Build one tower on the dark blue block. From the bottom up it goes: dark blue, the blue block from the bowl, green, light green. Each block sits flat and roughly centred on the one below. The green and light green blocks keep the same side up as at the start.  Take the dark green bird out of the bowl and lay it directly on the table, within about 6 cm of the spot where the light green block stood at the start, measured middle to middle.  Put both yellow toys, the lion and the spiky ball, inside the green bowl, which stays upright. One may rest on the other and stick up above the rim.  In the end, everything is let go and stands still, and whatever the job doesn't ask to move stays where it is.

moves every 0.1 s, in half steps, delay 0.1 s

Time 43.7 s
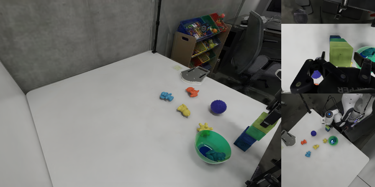C541 R632613337500600501422501437081e650459266

R495500497
R495500497
hold
hold
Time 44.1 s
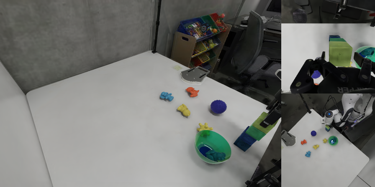C541 R632613336499600501422500437081e650459266

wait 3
R501486496
R501472494
R499438496
R496406499
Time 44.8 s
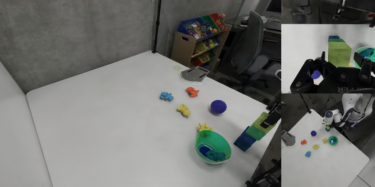C541 R632612336499600500422499437081e650458264

R469400508492500497500
R442406516483500496500
R396446525469502492491
R361484530456504490491
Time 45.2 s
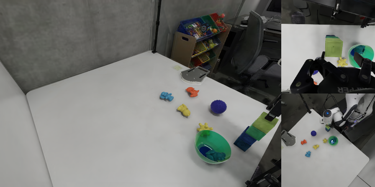C541 R627600336499600493423495436080e652457257

R345524530450506487489
R341556535447506485500
R368584523458506486495
R392600509468506488500
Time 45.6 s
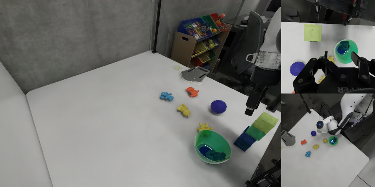C541 R605599336502596471423483438068e643460269

R422608491480506491500
R440604474489506492500
R447598467497506494500
R449596465501506496500
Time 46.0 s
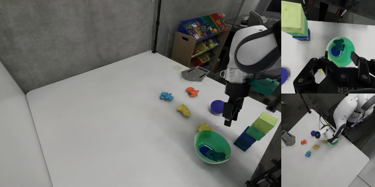C541 R594614333505592460423478440067e632469285

R451592465503506495500
R454590464503508495500
R464574471504508497500
R473558480504508497500
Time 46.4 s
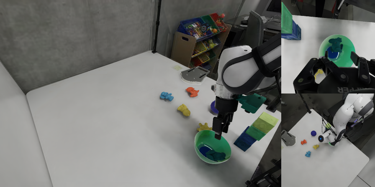C541 R587627327506591460423479440067e625474291

R482534490504506497500
R488518500504506497500
R490506503504506497500
R491504505504508499500
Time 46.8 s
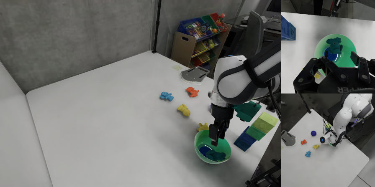C541 R585632324506591460423479440067e622477293

R491502505504508499500
R491502505504506499500
R492502503
R496502501
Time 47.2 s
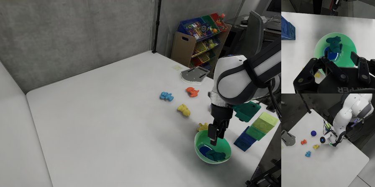C541 R584632325506592461421480442067e622477293

hold
R504502501
R504502501
R504502501
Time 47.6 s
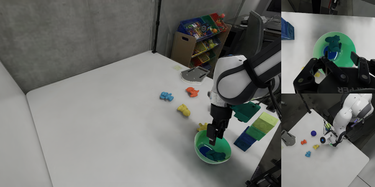C541 R584632325505592461421480443067e623477293

R504502499
hold
hold
hold
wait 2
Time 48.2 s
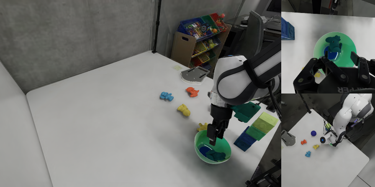C541 R584633325505592461421480442067e623477294

R500510498
R497518496
R498540488
R501558478
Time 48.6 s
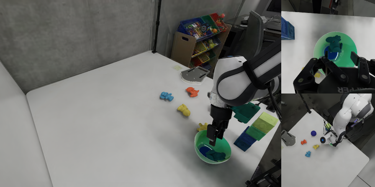C541 R584634325505592461421480442067e622478294

R502570471
R504574469
R500566474
R499556478
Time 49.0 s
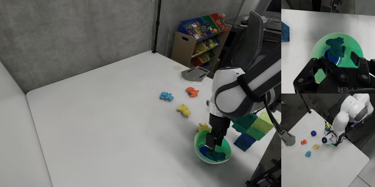C541 R585644321506592462421481442067e619482298

R499538482
R500524486
R497510492
R497502494
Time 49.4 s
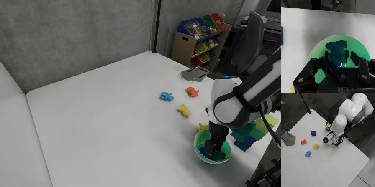C541 R586650318507592462421481441067e617486301

R495498497
R495498497
R495498497
R495498497
R497498496
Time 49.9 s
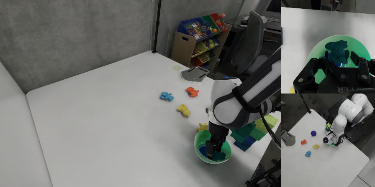C541 R586650318506592461421481442067e617487301

hold
hold
hold
hold
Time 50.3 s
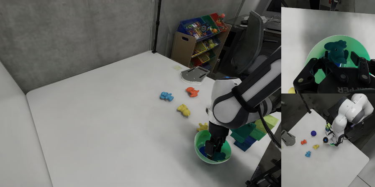C541 R585650318505592461421480443067e617487301

hold
hold
R503498504
R503498504
R503496504500500498460
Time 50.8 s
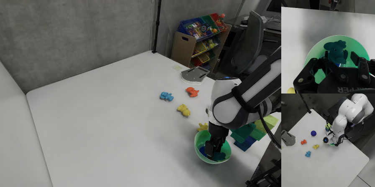C541 R585650317505592461421480442067e617487301

R502496502500500498460
R500496502500500500460
R500496500500500500460
R500496500500500500460
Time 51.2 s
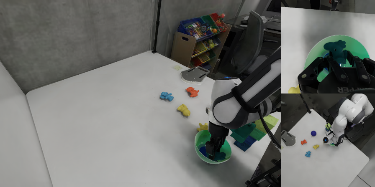C541 R585650318506592461421480442043e617486301

R500498498498500500460
R502490500498500498460
R504480501498500498460
R504458512
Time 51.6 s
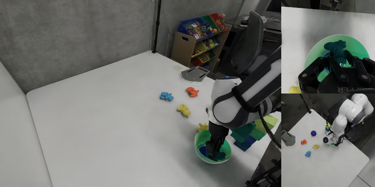C541 R585650318505592461421480442042e617486300

R501436520
R500418528
R499406535
R495400539
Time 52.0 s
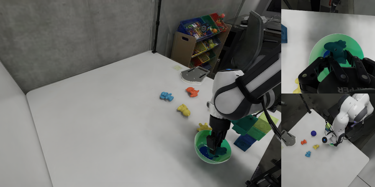C541 R585642321505592461421480443042e619482297

R496400545
R488410542504500497490
R482420541510500499490
R447452528525500503490
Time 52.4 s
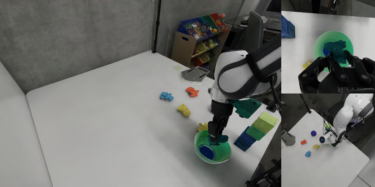C541 R582627327503592462421479442041e624475291

R417478516539500507490
R379510501558498512490
R357530486569498516490
R356548482565498517490
